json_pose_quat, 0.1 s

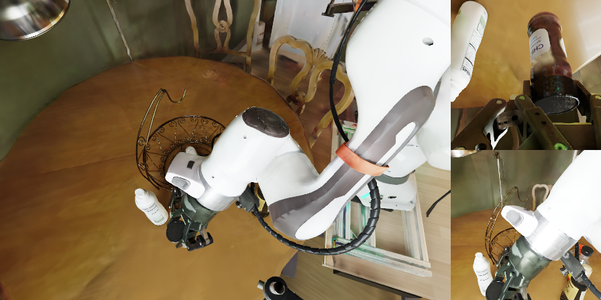R 503 388 206, 39 40 -83, -73 68 -2, 49. Camera 363 465 732, 16 -52 -84, -95 -30 0
{"arm": {"position": [0.503, 0.388, 0.206], "rotation": [0.271, -0.383, 0.876, 0.108], "gripper": 0.049}}

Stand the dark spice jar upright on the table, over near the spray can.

{"arm": {"position": [0.494, 0.430, 0.189], "rotation": [0.279, -0.399, 0.864, 0.128], "gripper": 0.009}}
